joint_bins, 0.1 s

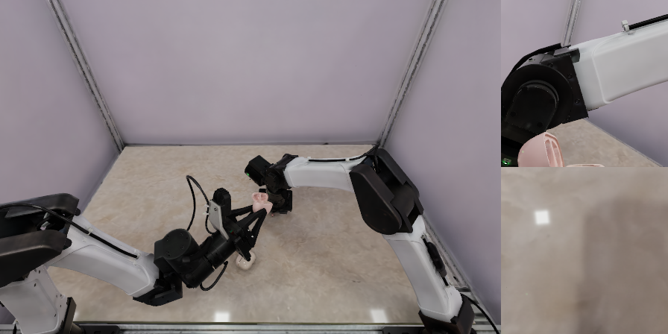R joints 45 133 102 -46 15 49, 379 -78 14, 34 -3 -94, -9 -100 0, 25. L joints -75 103 38 76 -28 -11, 195 -20 232, 67 -72 17, -73 -62 28, 20. Camera -153 -16 674, 75 2 -67, 1 -100 -2

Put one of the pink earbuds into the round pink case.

127 125 132 120 125 128 69 129 130 132 129 127 129 0
